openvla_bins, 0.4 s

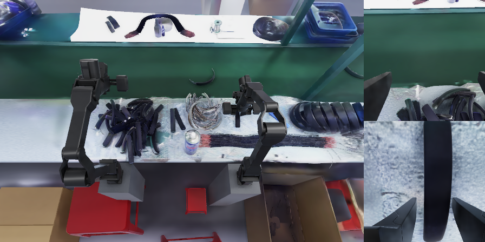R 298 -33 1069, -2 43 90, 100 0 2, 35. L -309 -178 853, -1 -41 91, 100 1 2, 86. Camera 963, 2 -45 -89

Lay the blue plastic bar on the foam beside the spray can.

130 119 110 129 128 128 109 128 128 128 128 128 128 255
